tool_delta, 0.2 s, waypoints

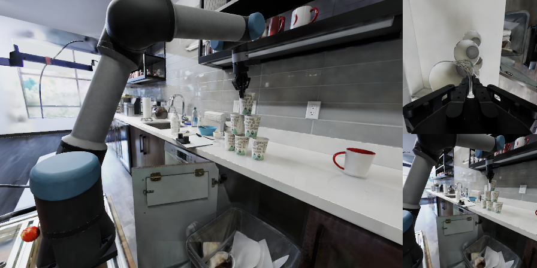R 213 -44 820, 17 97 15, -75 23 -62, 7. Camera 293, 1 21 98, 100 -3 0

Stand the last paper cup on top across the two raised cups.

R500503504501500500500
